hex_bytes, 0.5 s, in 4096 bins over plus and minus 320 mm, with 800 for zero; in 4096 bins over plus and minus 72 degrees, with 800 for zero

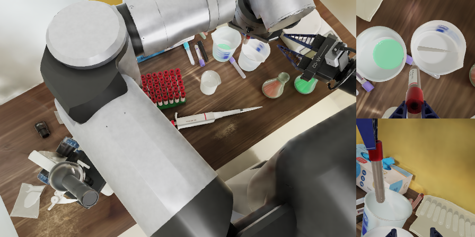R 278 582 366, -83 9 55, 49 -35 79, 29. L 176 544 362, 18 92 35, 89 0 -46, 14. Camera 759, 0 97 26, 100 0 0

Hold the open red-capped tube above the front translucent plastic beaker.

800800800800800800B4B8C28A685080183C7E3FFF
